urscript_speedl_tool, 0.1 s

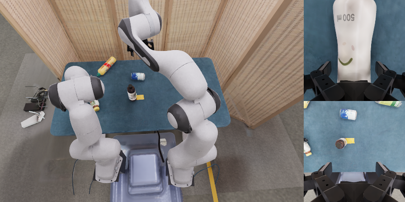R -49 702 674, 0 100 0, 100 0 7, 85. L -461 1171 637, 1 100 -1, 89 0 45, 85. Camera 1205, 2 88 47, 100 -2 0

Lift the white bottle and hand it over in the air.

speedl(in_tool([0.000, 0.000, 0.000, 0.00, 0.00, 0.00]), a=5) # right
rq_move(0) # right
speedl(in_tool([0.000, 0.000, 0.000, 0.02, 0.05, -0.05]), a=5) # left
rq_move(121) # left
